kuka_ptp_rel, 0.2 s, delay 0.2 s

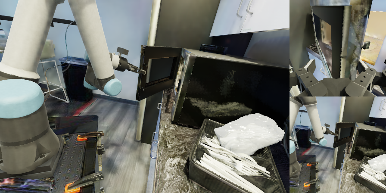R joints -149 -67 139 -235 -106 4, 435 336 203, 93 23 -28, 25 -97 1, 85. Camera 221 -392 382, 31 86 -41, 95 -28 12

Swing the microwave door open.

PTP_REL {A1 1.06, A2 -5.45, A3 1.38, A4 4.11, A5 -1.00, A6 0.32}
GRIP(84.7)
